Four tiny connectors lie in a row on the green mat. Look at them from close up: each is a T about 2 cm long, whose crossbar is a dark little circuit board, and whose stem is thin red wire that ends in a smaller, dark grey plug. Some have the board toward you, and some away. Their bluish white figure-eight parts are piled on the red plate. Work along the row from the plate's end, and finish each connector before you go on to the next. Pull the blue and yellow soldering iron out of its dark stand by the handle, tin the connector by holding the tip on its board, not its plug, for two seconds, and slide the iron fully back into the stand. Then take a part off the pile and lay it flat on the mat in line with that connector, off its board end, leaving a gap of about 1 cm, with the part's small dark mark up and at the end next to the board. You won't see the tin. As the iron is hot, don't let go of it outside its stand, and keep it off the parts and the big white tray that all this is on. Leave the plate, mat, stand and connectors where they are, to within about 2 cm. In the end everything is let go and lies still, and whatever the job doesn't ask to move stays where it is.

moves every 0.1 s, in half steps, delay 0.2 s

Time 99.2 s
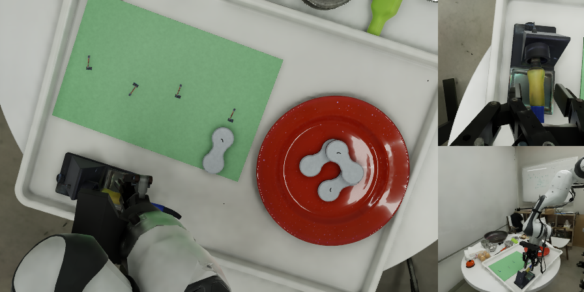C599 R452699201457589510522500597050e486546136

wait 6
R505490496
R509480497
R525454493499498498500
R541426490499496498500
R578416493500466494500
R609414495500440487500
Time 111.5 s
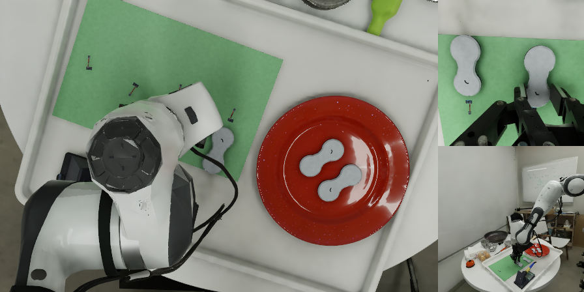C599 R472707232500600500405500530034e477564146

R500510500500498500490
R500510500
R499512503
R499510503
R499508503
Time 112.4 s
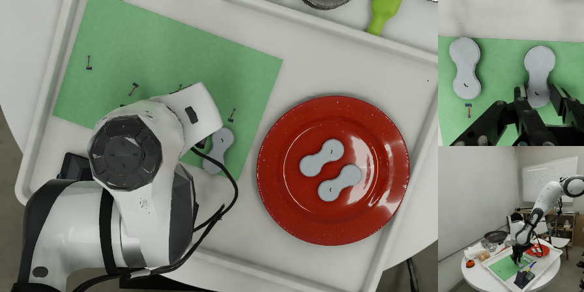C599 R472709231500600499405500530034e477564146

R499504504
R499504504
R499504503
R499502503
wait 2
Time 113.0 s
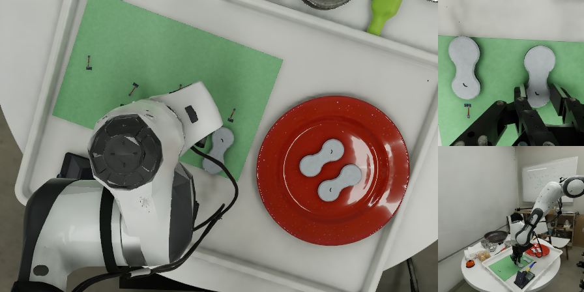C599 R472709231500600499405500530034e477565146

hold
R499500503500498500514
R499502503500498500510
R499502503500500500510
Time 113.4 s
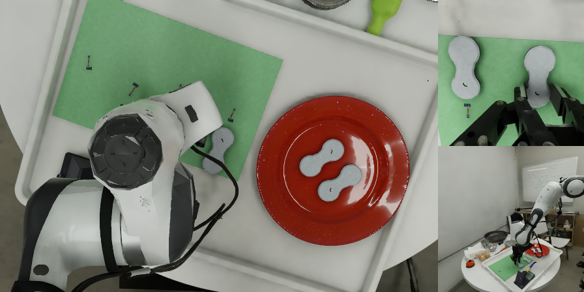C599 R472709231500600499404500529034e477565146

R500502500
hold
hold
hold
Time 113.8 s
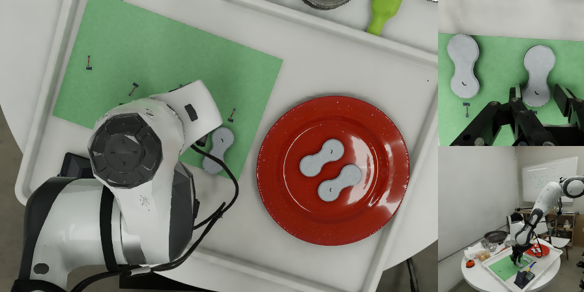C599 R472709232500600499404500529045e477565146

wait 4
R500486500
R500474500
R499442498
R500410494
R495380474491522503500
R492362448481540507500
R487388422472564512500
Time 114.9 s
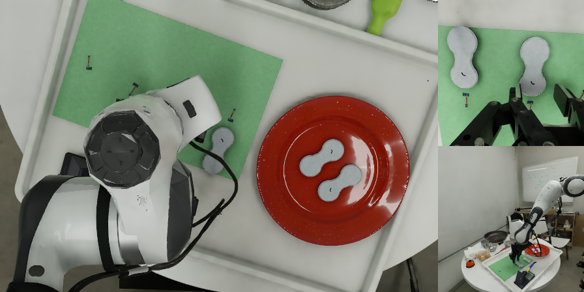C599 R472704234500600501405499530045e477563145

R485420405467578516500
R484452397467586520500
R486474397468590524500
R485480399472592527500
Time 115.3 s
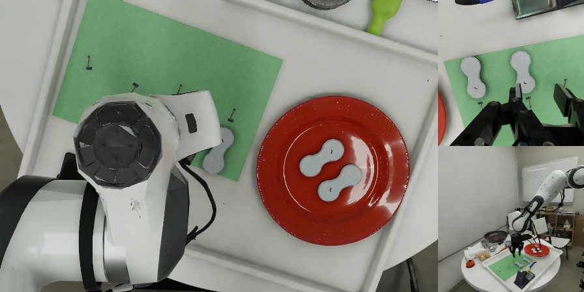C599 R469690229492599491417498556045e478553141

R483478400473592531500
R477472400478592533500
R475466401481592535500
R476464404487590534500
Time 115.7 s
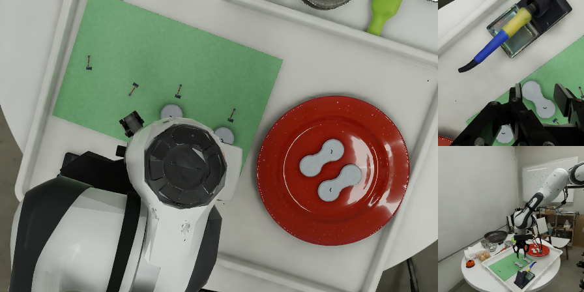C599 R467690218473595486450499586045e482549138

R479464406491590533500
R477474413494582530500
R477484417497572527500
R473502435500550517500
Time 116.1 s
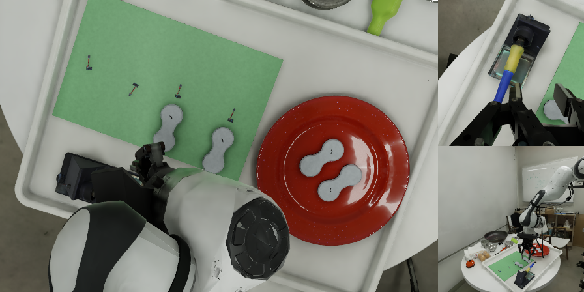C599 R462688209451587497493499600045e488544134

R472518451499530509500
R478520468499516503500
R482518481500508500500
R491514486
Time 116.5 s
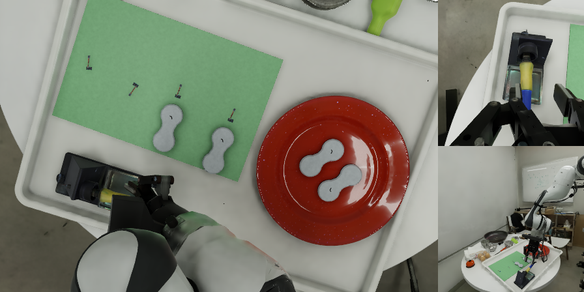C599 R458690202444582510519501598045e491541132

R498510488
R503506490
R504504492
R502504493
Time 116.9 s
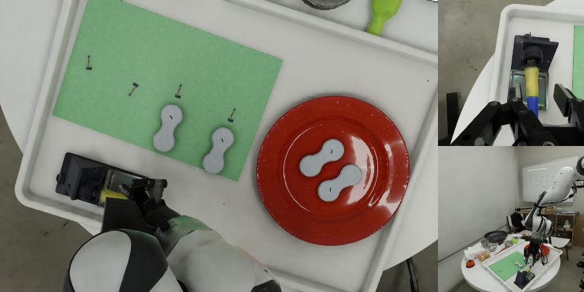C599 R455691201444582511520501598045e490542132

R501506491
R499506492
R499504492
R499502492
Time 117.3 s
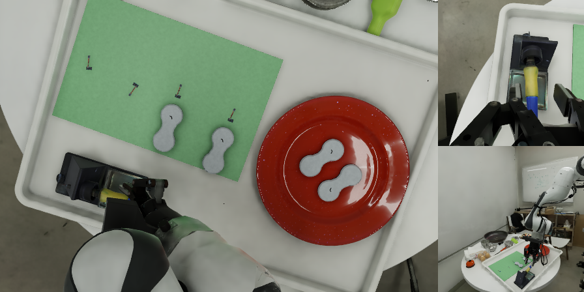C599 R455692201444582512521501598045e490542132

R500502494
R502502493
R502502493
R502500493
R501500496
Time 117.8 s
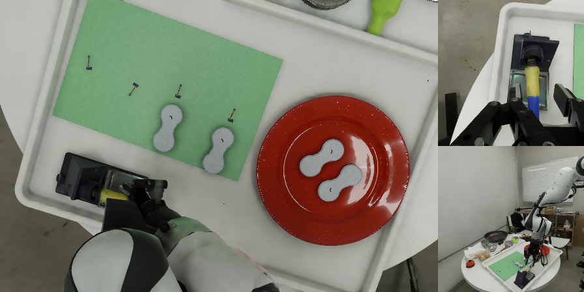C599 R455692201444582512521500598045e490542133

hold
hold
hold
hold
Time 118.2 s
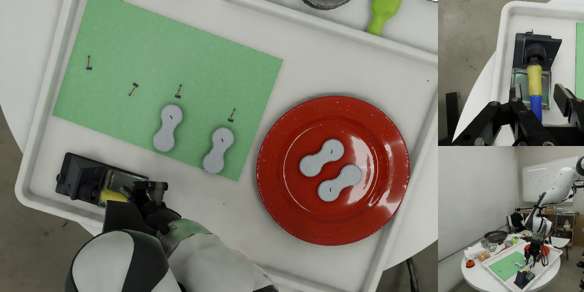C599 R455693200444582512521501598045e490542133

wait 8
R496504501500500500517
R492512503500500500517
R487522505500500500514
R485528505500500500505
R483534506
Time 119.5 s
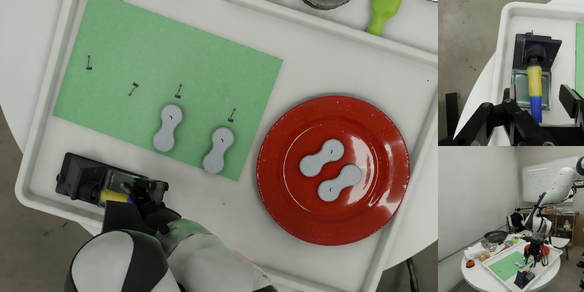C599 R455693200444582512521500598059e490542133

R484536508
R490530512
R488530515
R489530517
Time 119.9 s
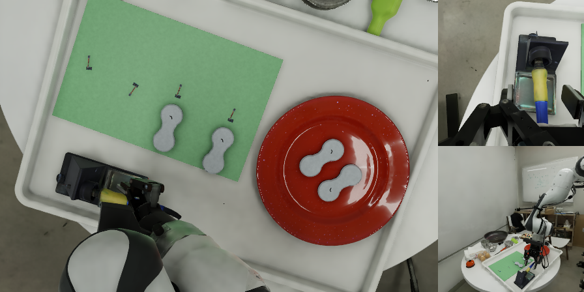C599 R453695199444582512521501598062e490543134

R489526517
R491524516
R492522518
R493520517
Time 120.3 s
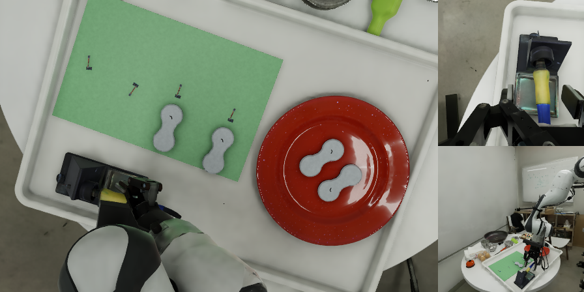C599 R452697199444582512521501598062e490545135

R493520515
R493520515
R492520513
R493520515
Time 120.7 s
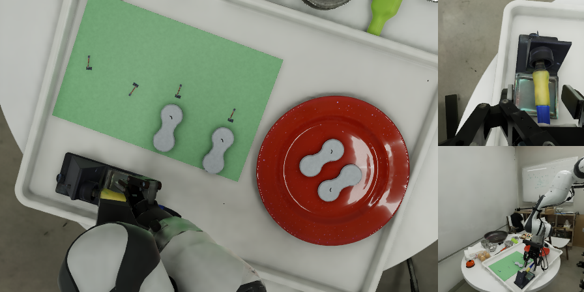C599 R452697200444582512521501598062e490545135

R495520515
R495518515
R494518513
R494516513
R496516512
R496512508
R499508504
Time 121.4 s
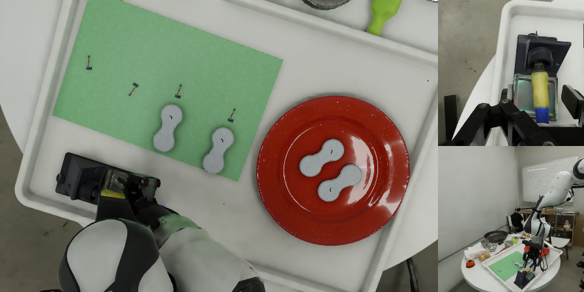C599 R451698200444582512521501598062e490547136

R501504502
R504498501
R504496501
R504496499
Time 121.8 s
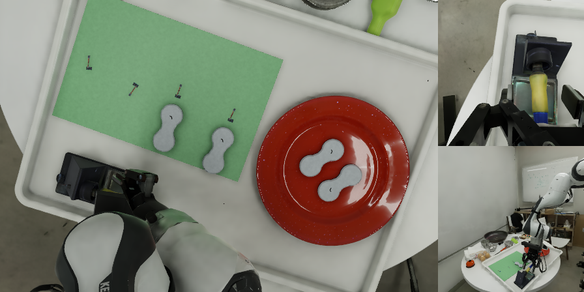C599 R450700201444582512521501598062e490548138

R501496497
R499496496
R499496496
R499496496
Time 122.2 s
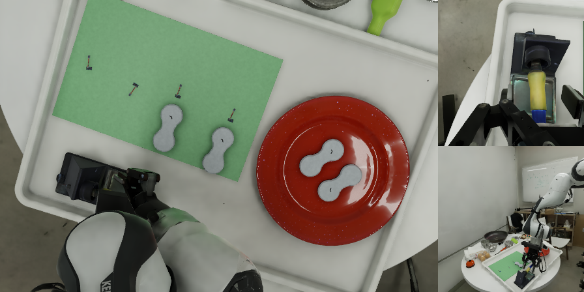C599 R451700202444582512521500598062e489548138

R501496496
R501496497
R501496497
R499496498
R499494496
R499494496
R499494496
R499496496
R499496496
R501498496
R501498496
hold
R503500497500500500460
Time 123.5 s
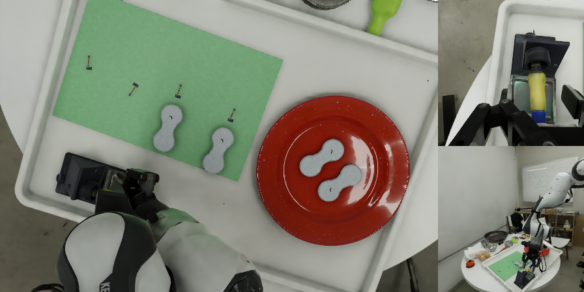C599 R451700202444582512521500598062e489548137

R508500497500500500460
R510500498500500500460
R510500498500498500460
R506500500501498502461
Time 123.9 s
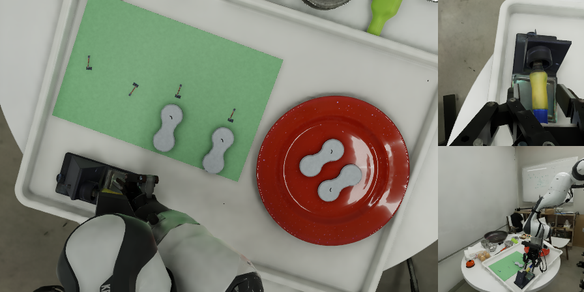C599 R451700201444582512521501598044e489548137

R504500499500498500470
R502500499500498500479
R502500499500498500482
R502500499500498500482
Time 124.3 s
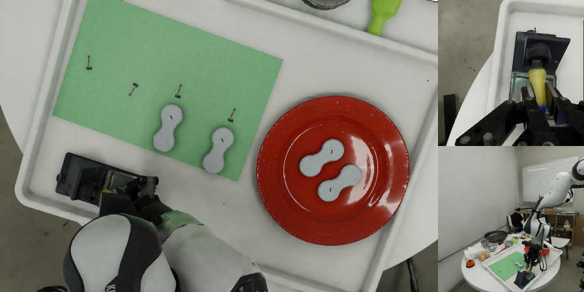C599 R452700201444582512521501598018e489547137

R502500499500498500482
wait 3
R503498501499500496490
R503496501500500494490
R503496501499502492490
R503496501498504490490
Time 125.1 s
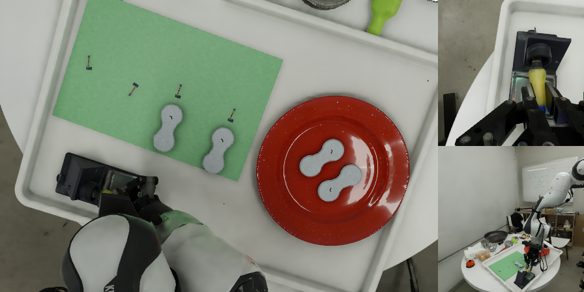C599 R452699201444582511520500598018e489547137

R503494501498504488490
R503494501497504486490
R503494501497504486490
R503496501497504486490
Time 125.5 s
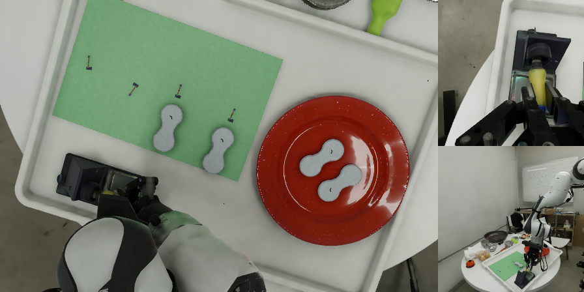C599 R453699201446583511519500598018e489547136

R503496501498504488490
R503498501497504491490
R503500503497506492490
R503500503497506492490
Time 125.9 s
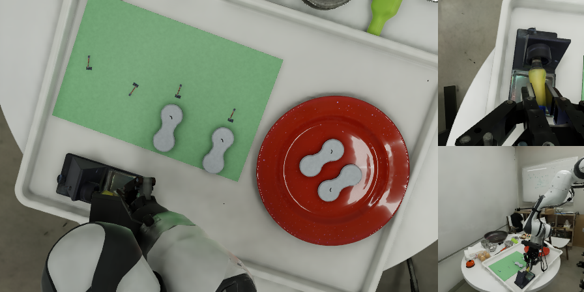C599 R453698201449585510519500598018e487546136

R501500504498504494490
R499500503500504494490
hold
hold
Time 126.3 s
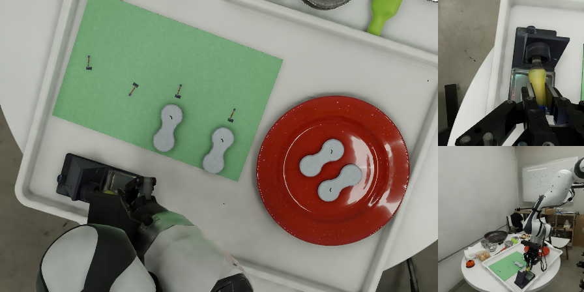C599 R453698201451586510520501598018e486545135

R503502501
hold
R504502501
R506502500
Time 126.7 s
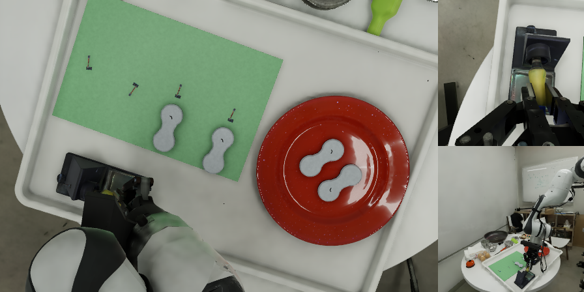C599 R453698201453587510521500598018e485545135

R506502498
R506502498
R506500498
R506500498
R505500496
R505500496
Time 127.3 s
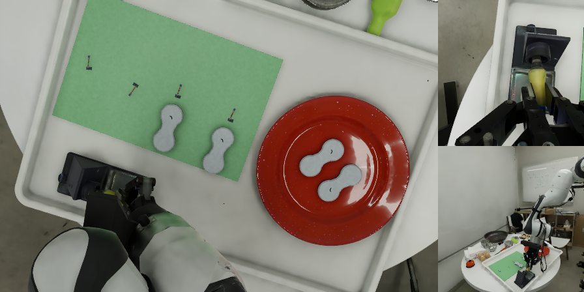C599 R453698201453588510521500598018e485545135

R507498495
R511498494499502503490
R516496492
R520494491498502501490
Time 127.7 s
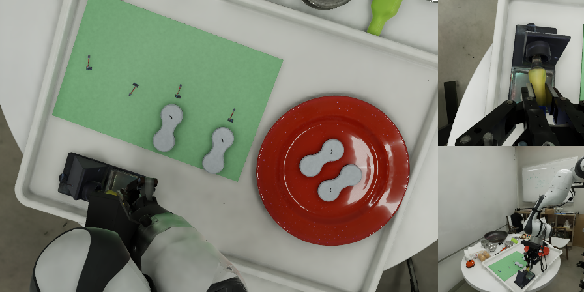C599 R454698201453588510522500598018e485545135

R521492488500504500490
R521488488
R521488488
R521486488500504500490
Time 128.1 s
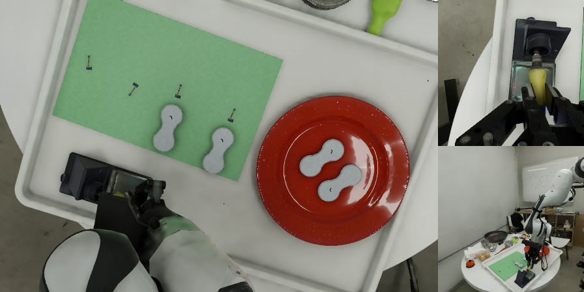C599 R457698200454588510523500597018e486544134

R529484487
R535482485500506500490
R543480483500506500490
R546478481500508500490
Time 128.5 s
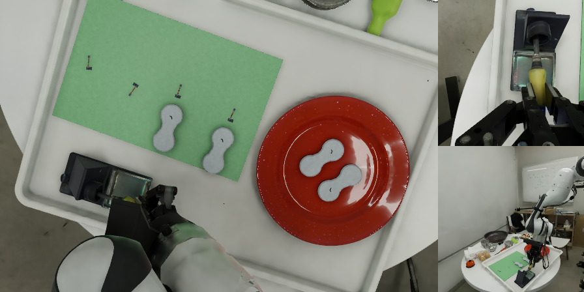C599 R462697198456589511525501597018e487542133

R548476479500508500490
R548476479500508500490
R531466457499502496490
R517456436498498494490
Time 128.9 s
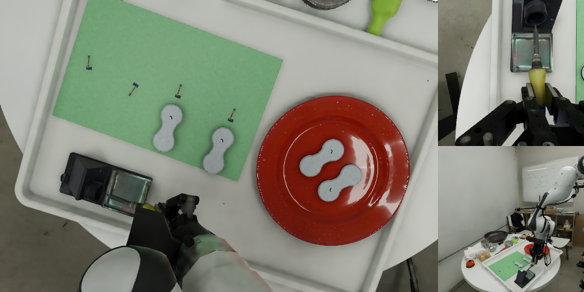C599 R470695196458590512530501596018e488540130

R500440434496488484490
R491428439494482472490
R500438506493484469490
R505456568493490469490
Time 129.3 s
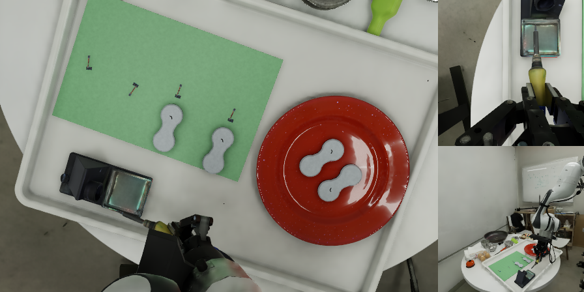C599 R475691189462592510529501596018e488535125

R519478618494494472490
R531498646495498474490
R539516660493498475490
R541528666491498474490
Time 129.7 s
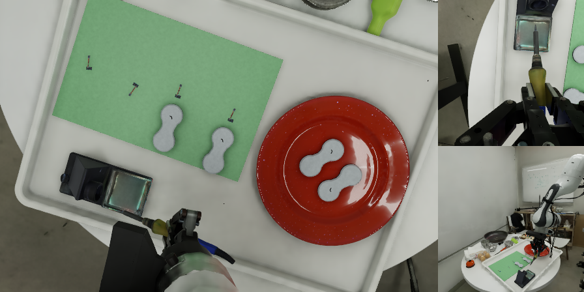C599 R476682196477597507524499597018e482531121

R539536667489498474490
R534540664489496474490
R524546651489496476490
R515552635490496478490
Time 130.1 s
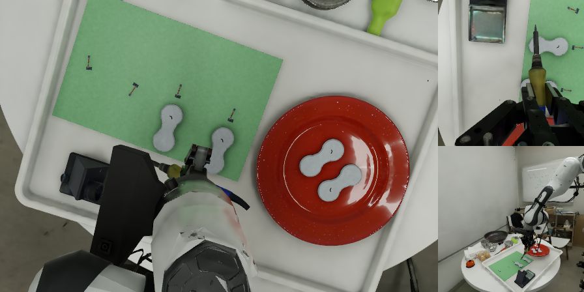C599 R482681217489599505525498597018e477538128

R499564603492496484490
R487570577493496488490
R483566548493496492490
R486556531494496494490
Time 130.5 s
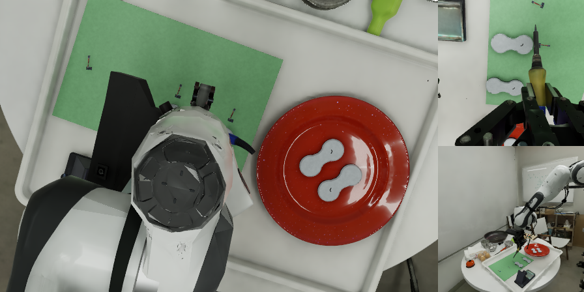C599 R484685234498600502525498597018e473551138

R490540520494496496490
R495528515495496498490
R498520511495496498490
R497518510495496498490
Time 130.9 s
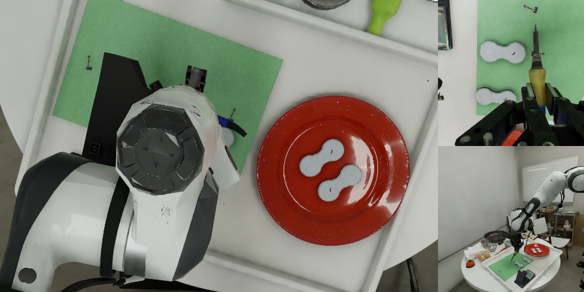C599 R482690237499600502525499597018e471556141

R496520508495496498490
R496522506495496498490
R496522506
R498520505
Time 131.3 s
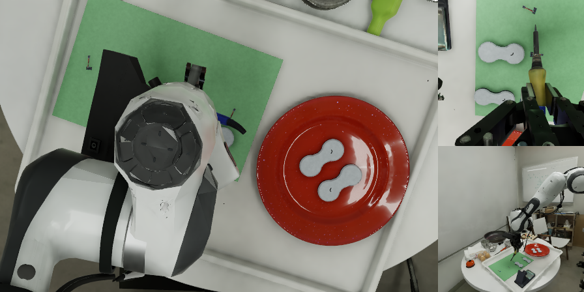C599 R482690238499600501525499597018e471557141

R498518505
R497514503
R497512503
R497510503
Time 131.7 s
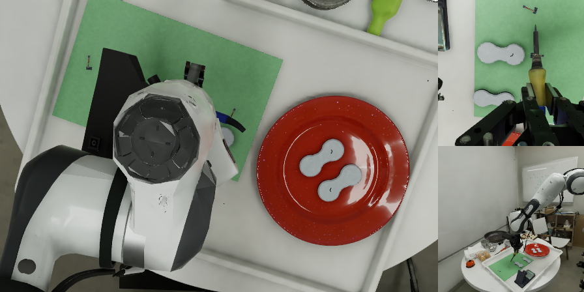C599 R482692238500600501524499597018e471558142

R497508503
R499506503
R499506503
hold
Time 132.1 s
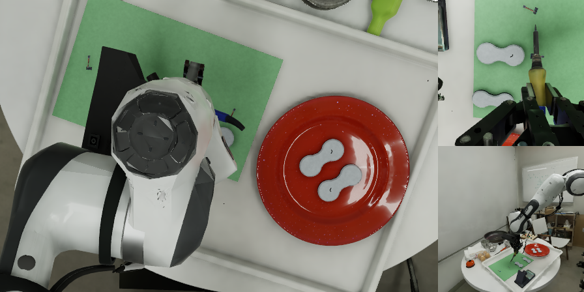C599 R482692238500600500524500597018e470559143

hold
hold
hold
hold
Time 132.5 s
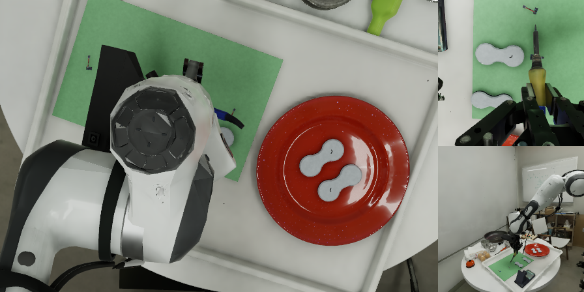C599 R481693239501600500523500597018e470560143

R496502499
R491506503
R487510505
R481514507
R481514507
R481514507
R482514509501498502490
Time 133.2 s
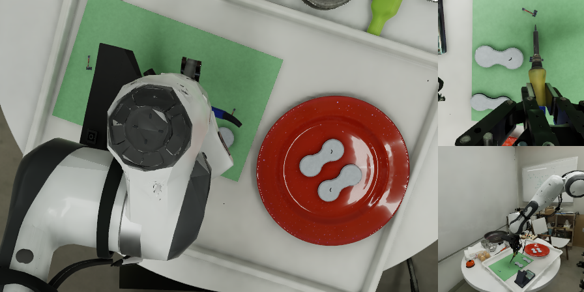C599 R480694239501600499524500597018e470561143

R486510507
R489508506
R492506503
R494504502
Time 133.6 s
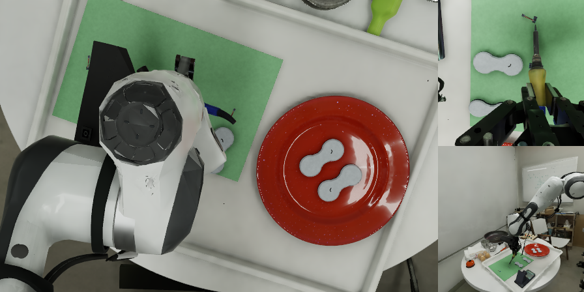C599 R478696240501600499523500597018e469563144

R494504502
R492504503
R494504502
R496504501
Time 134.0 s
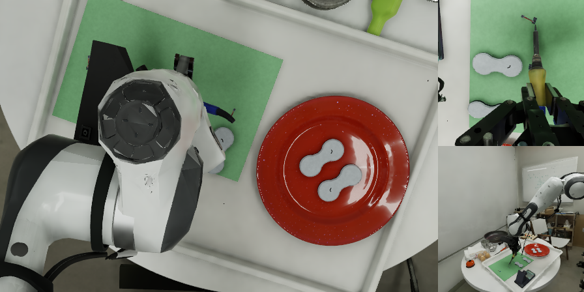C599 R478696240501600500523500597018e469563144

R498502501
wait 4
R498502501
hold
hold
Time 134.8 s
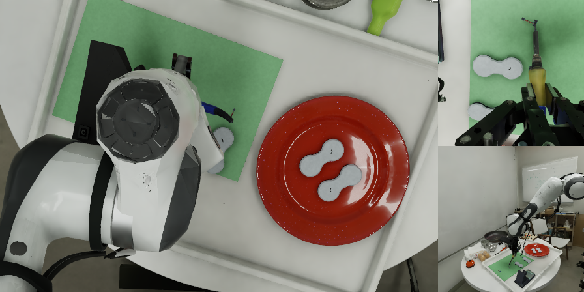C599 R477696240500600499523501597018e469564144

R498502501
R501504502
R501504502
R501504502
R499504503
R499504503
R499504503
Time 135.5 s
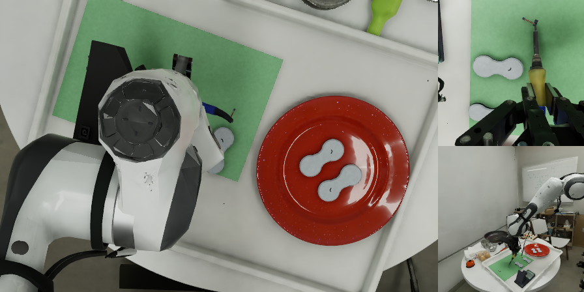C599 R477697240500600499523501597018e469564144

R499504503
hold
hold
R500504500
R500504500
R500504500
R499506498
R499506498
R499504498
R499504498
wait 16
R500500500
hold
hold
hold
hold
hold
hold
hold
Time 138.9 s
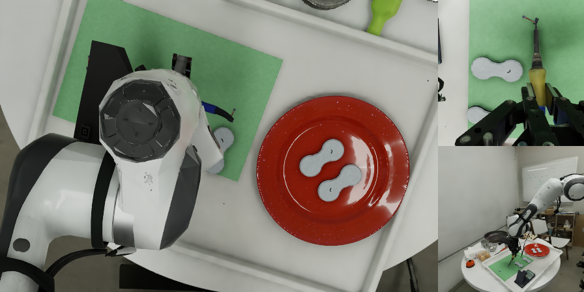C599 R477698240500600500523500597018e469564145

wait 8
R504490501
R510480498
R517456481
R523432464501502504490
R513430419502504510490
R501434372504506518490
R488448336506506521490
R476458315508506523490
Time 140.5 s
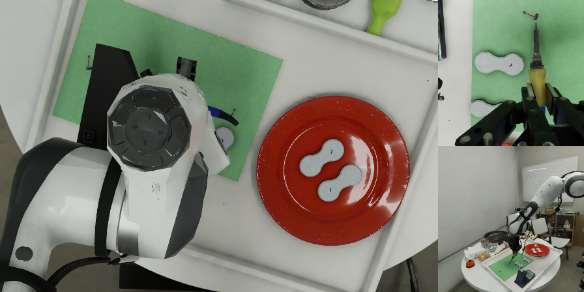C599 R479694238498600500524500597018e471560143

R472460304508506523490
R473458301508506523490
R478456304510506522490
R482454307512508521490
